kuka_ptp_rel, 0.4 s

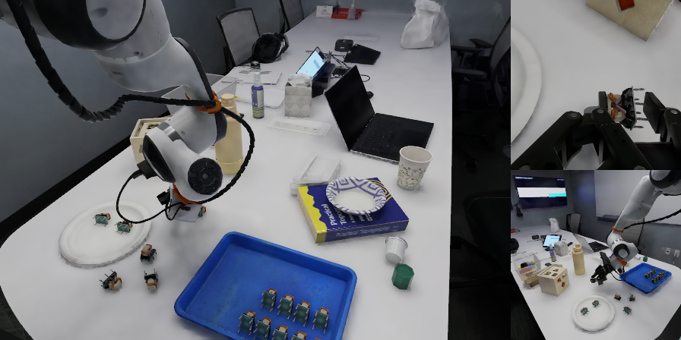R joints -14 47 16 -113 109 148 5, 623 123 73, 50 63 -60, 85 -50 18, 40. Camera 20 -385 641, 76 34 -56, 38 -92 -4

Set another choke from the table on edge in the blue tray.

PTP_REL {A1 -0.24, A2 -0.18, A3 0.21, A4 -0.18, A5 -0.22, A6 0.03, A7 -0.31}
GRIP(0.0)
